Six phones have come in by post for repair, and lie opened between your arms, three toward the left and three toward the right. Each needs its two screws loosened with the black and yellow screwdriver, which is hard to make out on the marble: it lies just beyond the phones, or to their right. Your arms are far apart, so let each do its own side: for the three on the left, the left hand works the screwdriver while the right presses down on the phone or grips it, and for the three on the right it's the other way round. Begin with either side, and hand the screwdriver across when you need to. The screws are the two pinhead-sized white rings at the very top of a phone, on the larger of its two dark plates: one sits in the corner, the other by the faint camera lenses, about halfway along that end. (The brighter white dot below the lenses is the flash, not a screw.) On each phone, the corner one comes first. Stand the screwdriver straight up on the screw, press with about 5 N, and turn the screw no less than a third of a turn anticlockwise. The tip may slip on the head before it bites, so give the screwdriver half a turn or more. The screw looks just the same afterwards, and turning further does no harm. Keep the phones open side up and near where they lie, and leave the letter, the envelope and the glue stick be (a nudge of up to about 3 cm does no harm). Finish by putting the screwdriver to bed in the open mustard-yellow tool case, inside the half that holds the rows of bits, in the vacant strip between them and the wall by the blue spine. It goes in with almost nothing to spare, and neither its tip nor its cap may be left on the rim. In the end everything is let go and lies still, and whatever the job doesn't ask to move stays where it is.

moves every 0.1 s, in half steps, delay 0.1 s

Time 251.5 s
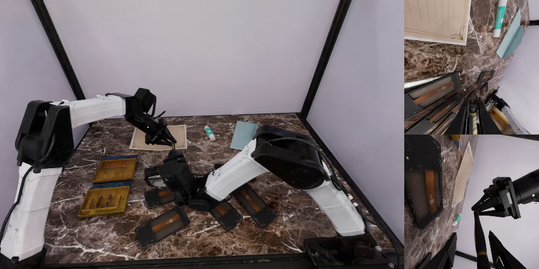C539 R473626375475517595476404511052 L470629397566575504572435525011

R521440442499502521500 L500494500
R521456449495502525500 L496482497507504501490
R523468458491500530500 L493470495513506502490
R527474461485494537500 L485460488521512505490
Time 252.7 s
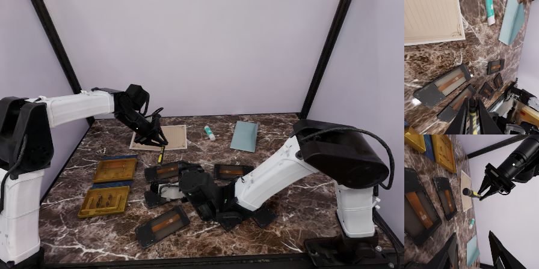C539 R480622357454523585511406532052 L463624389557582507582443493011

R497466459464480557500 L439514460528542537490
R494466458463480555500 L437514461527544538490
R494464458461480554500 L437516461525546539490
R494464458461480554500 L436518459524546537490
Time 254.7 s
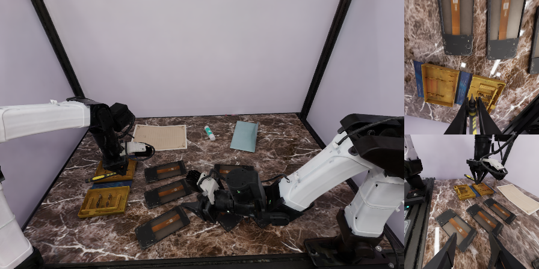C539 R485625333411531534533491594052 L430632361503600503531502405011

R496494493487498509500 L457550468490532528490
R496492497490498507500 L465548476491524522490
R497490499493498508500 L473540483494516519490
R497490499495500507500 L477540487495512516490
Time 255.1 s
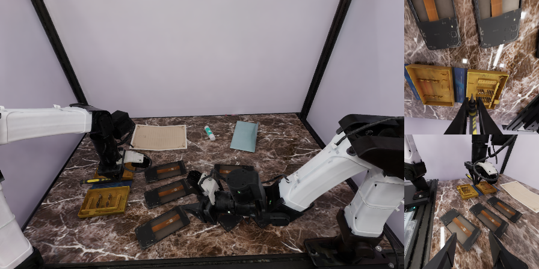C539 R485626332410532531531497595052 L427636358496600500519501402011

R498490501495500507500 L481540490495508516490
R498492501496500505500 L480544488494508514490
R500494500 L480544488494506514490
R500496500 L479544486494506514490
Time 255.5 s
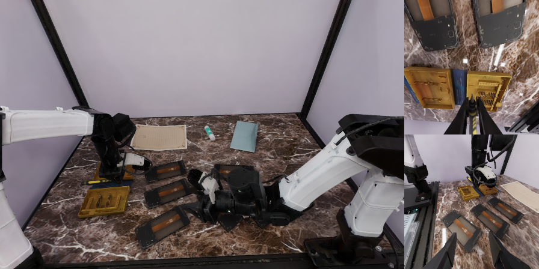C539 R485625332409530530531499595052 L427639358495600500517501401011

L480542488494506514490
L480540488494506514490
L479534486494506514490
L479530486494506514490
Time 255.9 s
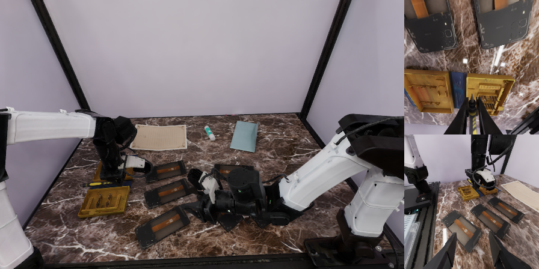C539 R485625332409530530531500595052 L427642358495600500517501401011

L478526484494506514490
L478524484494506514490
L478524484494506514490
L478524484494506514490
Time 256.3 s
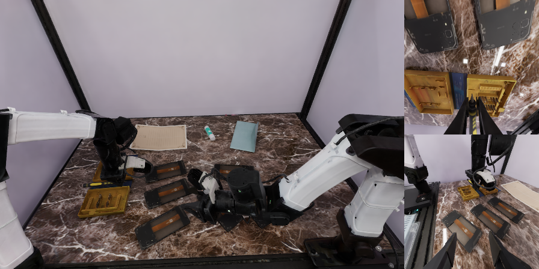C539 R485625332409530530531500595052 L427642358495600500517501401011

L481522485493504513490
L488514490496504509490
L494506497
hold
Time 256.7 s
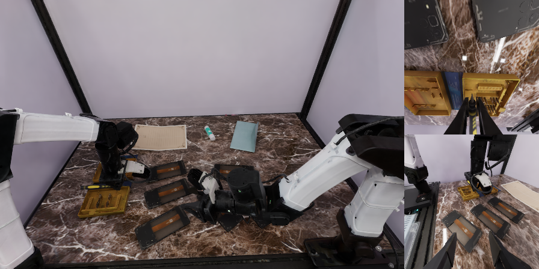C539 R485625332409530530531500595052 L424645356490599498514499401011

hold
hold
hold
hold
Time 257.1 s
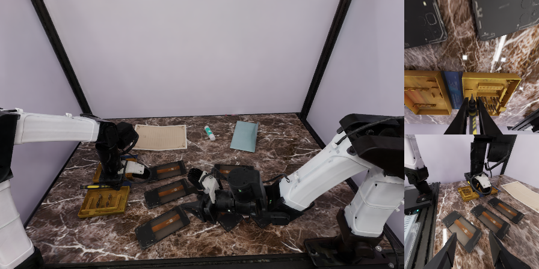C539 R485625332409530530531500595052 L424645357489599498514500401011

hold
L503502501
L501504502
L502508504
L500512504
L500516504
L499518503
L499518503
L499518503
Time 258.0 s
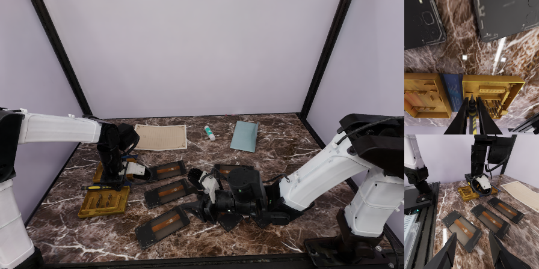C539 R485625332409530530531500595052 L424647357489599498514499401011

L499518503
L499518503
L498516501
L498516501
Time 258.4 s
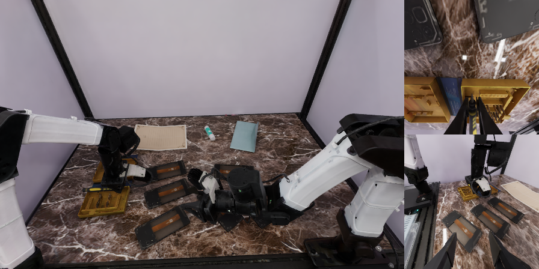C539 R485625332409530530531500595052 L424650357489599498514499401011

L498514501
L498512501
L498508501
L498506501
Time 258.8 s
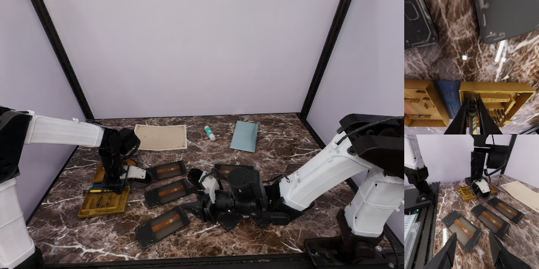C539 R485625332409530530531500595052 L424651356489599498514499401011

L499504503
hold
hold
hold
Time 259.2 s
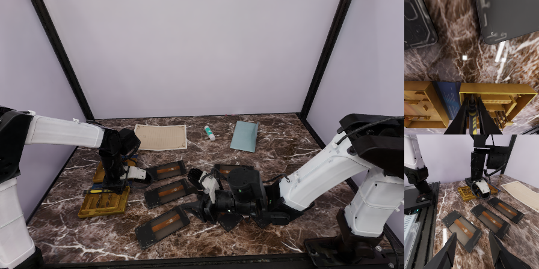C539 R485625332409530530531500595052 L424652357489599498514500401011

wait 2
L503498501
L508498503
L511498503
L512498505
L513494507
L514492511
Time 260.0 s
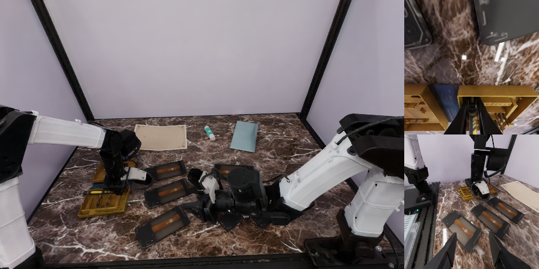C539 R485625332409530530531500595052 L424653356488599497513498401011

L514492511
L513492511
L513492511503496494490
L513494511504496491490
L513494511506496486490
L513496511506496481490
L514496509506498477490
L513498507505498475490
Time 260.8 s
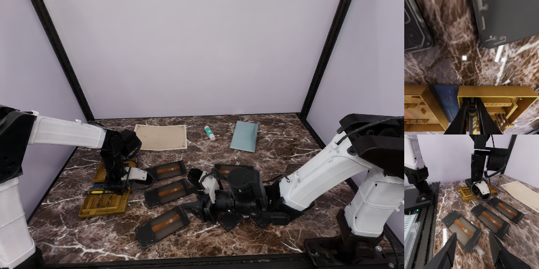C539 R485625332409530530531500595052 L425653356489599497513499401011

L509498504506498477490
L509500504504500478490
L509500504505500479490
L508500503504500482490
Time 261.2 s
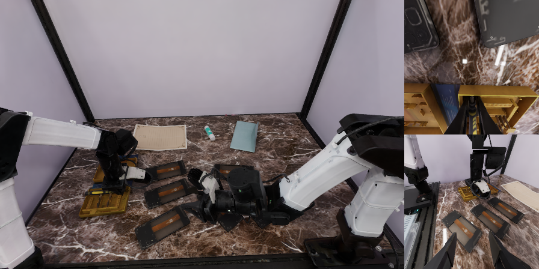C539 R485625332409530530531500595052 L425653357496600499514499401011

L508500503503500485490
L508498503502500486490
L508498503501500488490
L508498503501500488490
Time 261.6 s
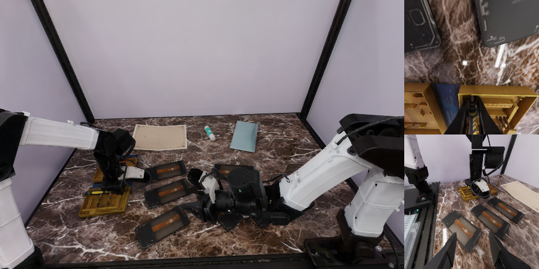C539 R485625332409530530531500595052 L425653357498600499514499401011

L508498503502500490490
L508498503503500492490
L508498503502500495490
L508500503
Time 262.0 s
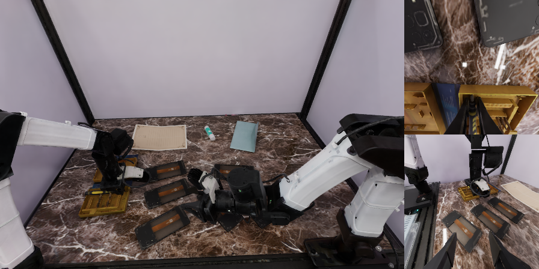C539 R485625332409530530531500595052 L425653357502600500515499401011

L507500501
L505500502
L505500502
hold
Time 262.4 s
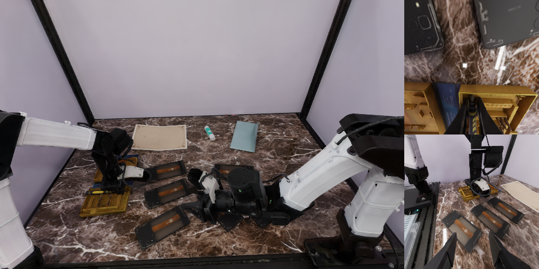C539 R485625332409530530531500595052 L425653357503600500515500401011

hold
hold
hold
hold
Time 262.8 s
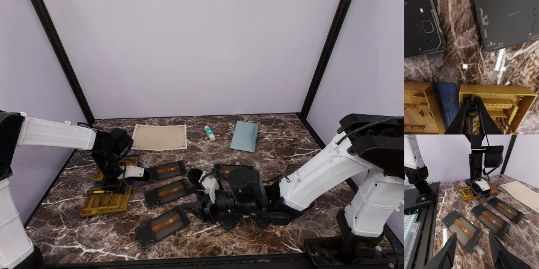C539 R485625332409530530531500595052 L426653357504600500514500401011

L496500497
L495500498
L496498497
L498496496
L501496497
L503496496
L505496497
L505496497
L505496497
L504496500
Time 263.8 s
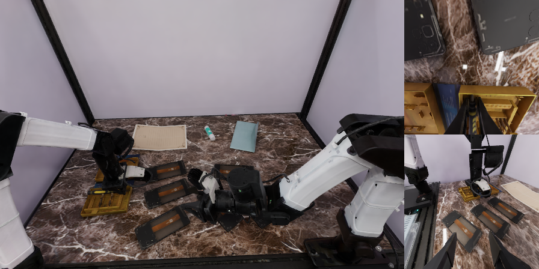C539 R485625332409530530531500595052 L427653357505600500514500401011

L503496501
hold
hold
hold
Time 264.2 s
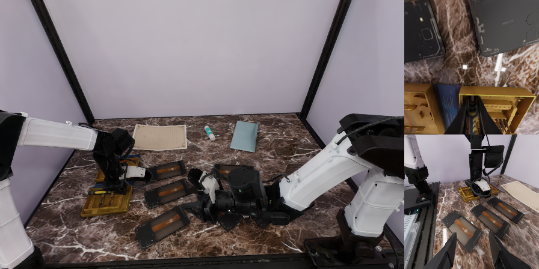C539 R485625332409530530531500595052 L428653357505600500514499401011

hold
hold
L496498500
L495500498
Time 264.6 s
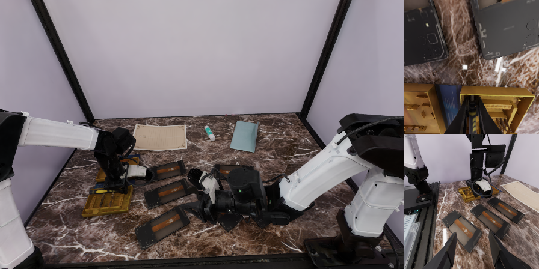C539 R485625332409530530531500595052 L428652358505600501515500401011

L495500498
L496502500
L496500500
hold
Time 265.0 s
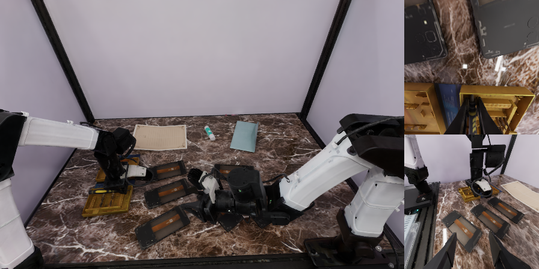C539 R485625332409530530531500595052 L428652357504600500515500401011

hold
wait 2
L500500500500502500514
L500500500500500500505
hold
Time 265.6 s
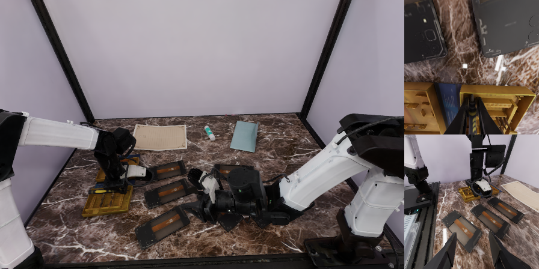C539 R485625332409530530531500595052 L428652358503600501515500401014

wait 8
L501492502502502499500
L502482504504500498500
L502470504505500497500
L502456508507500496500
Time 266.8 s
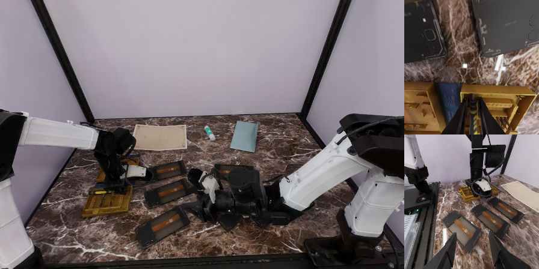C539 R485625332409530530531500595052 L428652357503600500515500401016

L500438509511500494500
L498424510512500494500
L486420503511500494505
L475424495507502496505
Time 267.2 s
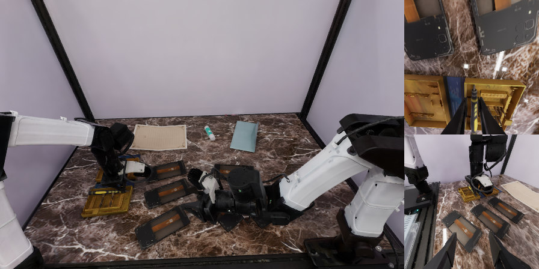C539 R485625332409530530531500595052 L428646358504600503515502401016

L453436488504502498514
L440446488502502499510
L450460490502502499506
L455470492
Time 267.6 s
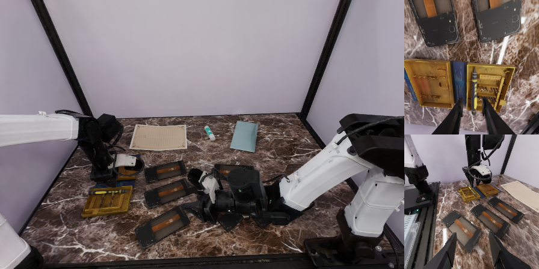C539 R485625332409530530531500595052 L422638357504600505516504401030

L462478493
L461482495
L468484494
L478494491499504498500
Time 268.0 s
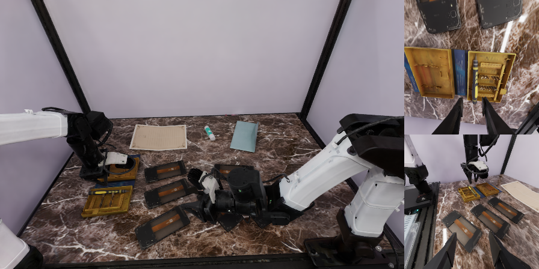C539 R485625332409530530531500595052 L417636357504600505516504401030

L486502489
L487508489497504499500
L485514488495502498500
L484518486493502499500
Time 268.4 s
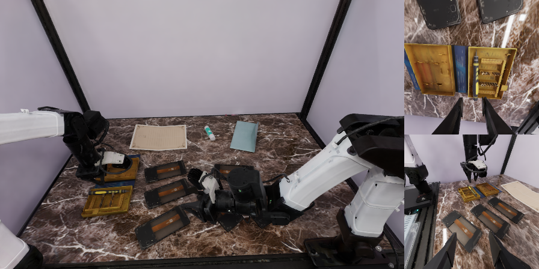C539 R485625332409530530531500595052 L414635357504600505515504401030

L485520485493500499500
L490520485491502500500
L493520486493502499500
L494518488493502499500
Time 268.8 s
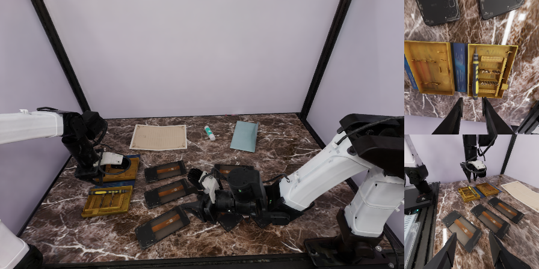C539 R485625332409530530531500595052 L413636357503600503515503401030

L494514488
L494512488
L494512488
L494512489
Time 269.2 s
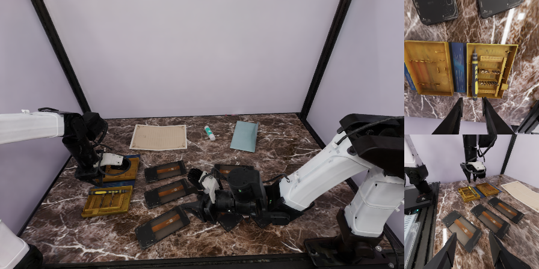C539 R485625332409530530531500595052 L412637356503600502514502401030

L499508494
L503504496
hold
hold
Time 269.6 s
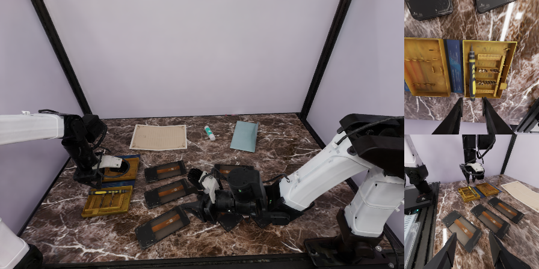C539 R485625332409530530531500595052 L412638355503600500514500401030

hold
hold
hold
hold
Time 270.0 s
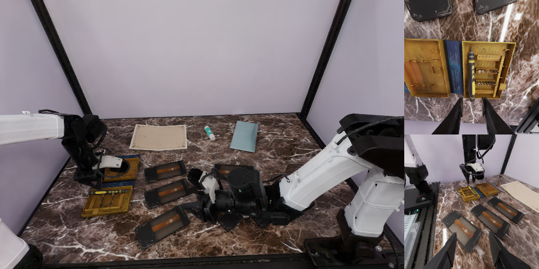C539 R485625332409530530531500595052 L412638355504600500514500401030

L490506498
L480514497
L467526497500498500496
L461528502
L471522509
L479522511506504499500
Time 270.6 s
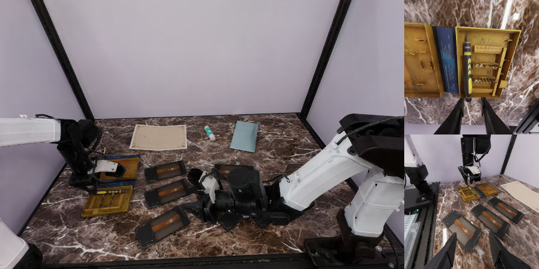C539 R485625332409530530531500595052 L407642352503600497516497401026

L486522512506504499500
L487524509
L489520510
L494516510
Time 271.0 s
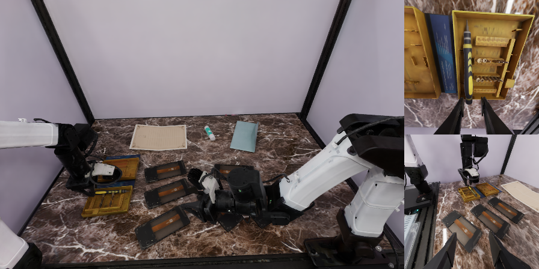C539 R485625332409530530531500595052 L404645352504600498515498401026

L497516511
L496518509
L496514509
L497514508
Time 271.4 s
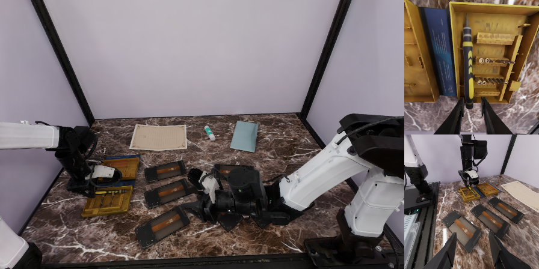C539 R485625332409530530531500595052 L404648352504600499514498401026

L498512510
L499510507
L499506507
L499502507
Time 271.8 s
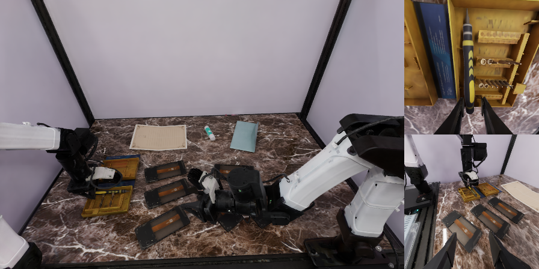C539 R485625332409530530531500595052 L404649353504600499514498401026

L499500507
L499500507
L499502507
L498500505
L498500505
